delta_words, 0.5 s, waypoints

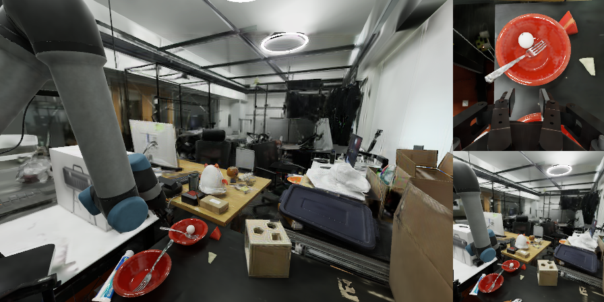R -230 402 599, 18 92 34, 85 3 -52, 34. Camera 556, 0 19 98, 100 -2 0

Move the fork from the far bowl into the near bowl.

R left 8 down 44 away 45 tipnear 9 cw 21 tipleft 20 open 1
